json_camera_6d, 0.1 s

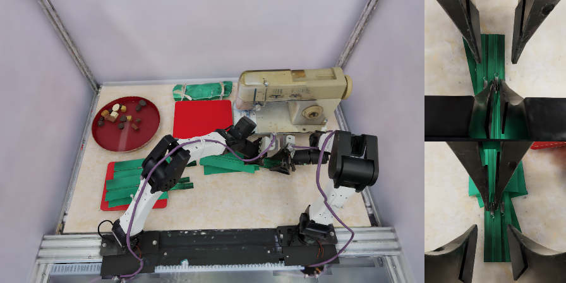R 237 87 1013, -91 8 40, 15 -84 52, 41. L 199 82 1018, 81 41 42, -16 84 -52, 8. Camera 954, -2 -51 -86
{"right": {"position": [0.237, 0.087, 1.013], "rotation": [-0.382, -0.532, -0.756, 0.152, -0.843, 0.517], "gripper": 0.041}, "left": {"position": [0.199, 0.082, 1.018], "rotation": [0.562, -0.354, -0.748, -0.156, 0.842, -0.516], "gripper": 0.008}}

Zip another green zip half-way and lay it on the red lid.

{"right": {"position": [0.237, 0.086, 1.013], "rotation": [-0.382, -0.532, -0.756, 0.152, -0.843, 0.516], "gripper": 0.042}, "left": {"position": [0.206, 0.074, 1.004], "rotation": [0.516, -0.366, -0.775, -0.172, 0.842, -0.512], "gripper": 0.000}}
